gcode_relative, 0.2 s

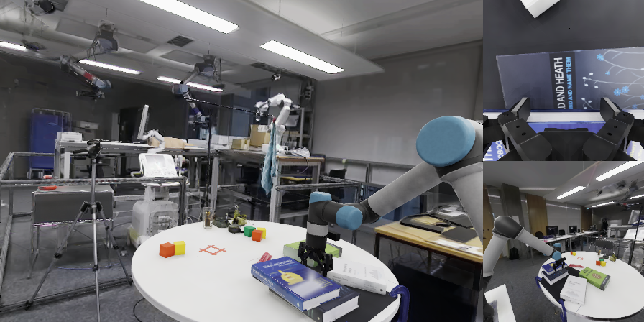R 632 17 69, 1 0 -100, -99 13 -1, 85. Camera 74 917 530, 74 -67 -6, -66 -75 7

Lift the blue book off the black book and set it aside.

G91 G1 X0.2 Y1.4 Z-0.1
